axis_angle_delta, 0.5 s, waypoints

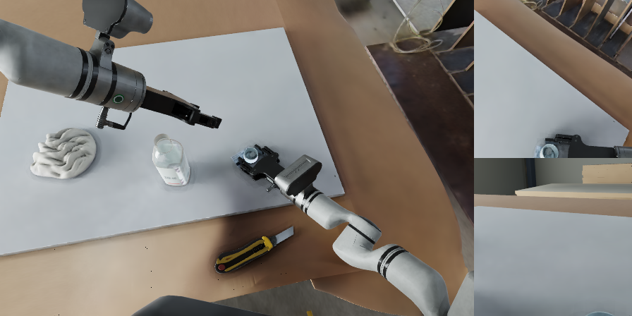R 475 40 33, 60 72 -34, 77 -64 -1, 51. L 407 128 291, 37 -52 -77, -53 -80 29, 55. Camera 128 17 708, 44 8 -89, 17 -99 0

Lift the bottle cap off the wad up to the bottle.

right position: 0.0 0.0 0.0; rotation: 0.89 0.41 -0.19 0.1; gripper: 2.2
left position: 0.0 0.0 0.0; rotation: 0.08 -0.82 -0.56 0.2; gripper: 5.6
